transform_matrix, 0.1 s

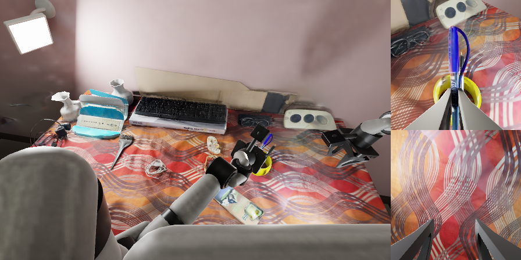R 421 -390 166, -2 21 -98, 100 8 0, 45. L 477 -165 139, 61 -66 -44, -74 -68 0, 7. Base. Camera 66 58 673, 69 0 -72, 0 -100 0
right matrix: -0.083 0.996 -0.017 0.421 0.974 0.084 0.209 -0.390 0.209 0.001 -0.978 0.166; gripper: 0.045
left matrix: 0.301 -0.735 0.607 0.477 -0.323 -0.678 -0.661 -0.165 0.897 0.003 -0.441 0.139; gripper: 0.007
base: 0.000 0.000 0.000

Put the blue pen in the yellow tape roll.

right matrix: -0.083 0.996 -0.017 0.421 0.974 0.085 0.209 -0.390 0.209 0.000 -0.978 0.166; gripper: 0.044
left matrix: 0.296 -0.737 0.607 0.478 -0.321 -0.675 -0.664 -0.168 0.900 0.002 -0.437 0.142; gripper: 0.003
